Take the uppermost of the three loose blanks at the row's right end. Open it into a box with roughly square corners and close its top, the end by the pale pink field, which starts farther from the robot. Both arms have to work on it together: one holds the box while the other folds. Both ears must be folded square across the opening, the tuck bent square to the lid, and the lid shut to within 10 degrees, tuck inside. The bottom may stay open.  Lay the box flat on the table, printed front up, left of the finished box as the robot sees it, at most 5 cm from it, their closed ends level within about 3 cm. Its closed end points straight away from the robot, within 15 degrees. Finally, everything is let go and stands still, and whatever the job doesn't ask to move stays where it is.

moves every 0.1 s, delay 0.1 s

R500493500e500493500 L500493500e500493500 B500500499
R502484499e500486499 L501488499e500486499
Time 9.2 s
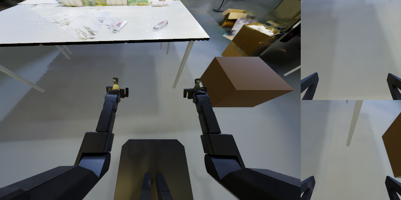C560 R578631346512553584598481497099e580608228 L440631349493553585599513500099e432608231

R501477500e500479499 L501482499e500479499
R501472500e500474500 L501476499e500474500
R501468499e500469500 L501471499e501469500
R502465499e500466499 L501467499e501466500
R501462500e499462499 L502463500e501462500
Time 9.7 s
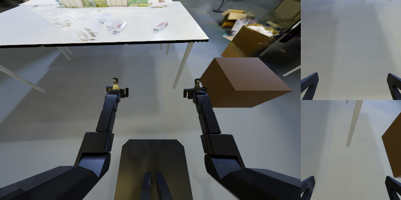C560 R578630349512553584598482497099e580607231 L441630353494553585599513499099e432608235

R500459500e498458500 L502460501e501458500
R500457501e498454499 L502460501e502454499
R501457501e498450499 L502460500e502450499
R502456501e497446499 L501460500e502446498
R502456502e496443499 L501459500e503443498
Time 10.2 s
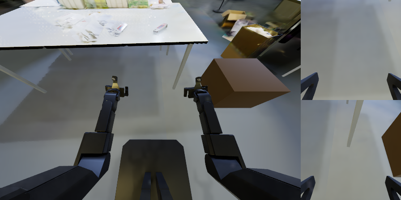C560 R577626350511554583598483498099e581607233 L440627352492554584599512501099e432608235

R501456502e495439499 L501460500e505439498
R501456502e494436499 L502459501e506435498
R502462502e492439498 L502466501e507439498
R502468503e491443498 L501471502e508442498
R502468502e490439498 L501470501e508438497
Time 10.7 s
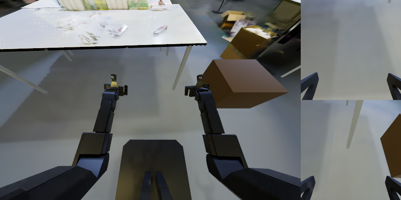C560 R580621348511554583598482498099e586605232 L443622350493554584599512501099e434606233

R502470501e490442498 L500473501e508441498
R502465501e490438498 L501469501e508437497
R502469501e490441498 L501473501e508440497
R502466502e490437498 L501468502e508436498
R502469501e490440498 L501472501e508439497
